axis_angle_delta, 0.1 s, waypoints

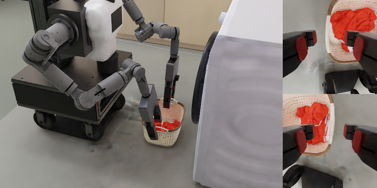R 456 -87 143, 13 27 -95, 11 -96 -26, 103. L 451 185 145, 0 -17 -98, 1 -98 17, 100. Camera 868 -1476 1372, -28 78 -56, 94 34 0

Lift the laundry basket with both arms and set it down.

right position: 0.0 0.1 0.0; rotation: 0.15 -0.25 -0.96 0.4; gripper: 10.6
left rotation: -0.34 -0.32 0.89 0.5; gripper: 10.6
